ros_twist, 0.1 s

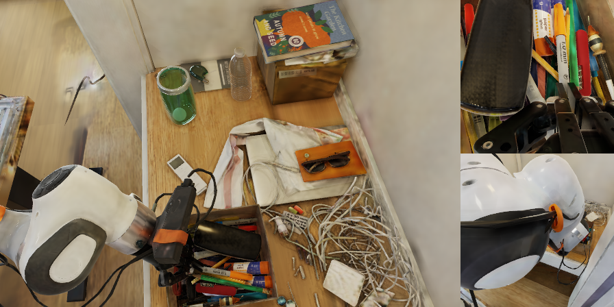R 652 -294 95, 53 -30 -79, -20 -95 23, 8. Camera 720 -371 769, 3 46 -89, 100 -7 0

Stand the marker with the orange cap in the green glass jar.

twist: {linear: {x: -0.004, y: 0.022, z: 0.114}, angular: {x: 0.00, y: 0.00, z: 0.00}}
gripper: {position: 0.000}
